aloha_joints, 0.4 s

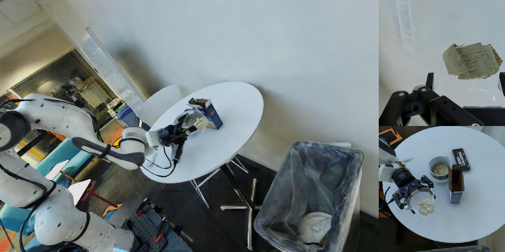R joints -5 6 0 -147 -130 98 158, 544 -239 167, 56 -82 14, 83 56 0, 81. Camera 239 -762 519, 39 77 -50, 60 -63 -50
[-0.082, 0.111, 0.005, -2.567, -2.262, 1.708, 2.762, 0.93]

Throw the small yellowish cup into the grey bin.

[0.016, 0.121, 0.015, -2.544, -2.140, 1.660, 2.522, 0.93]
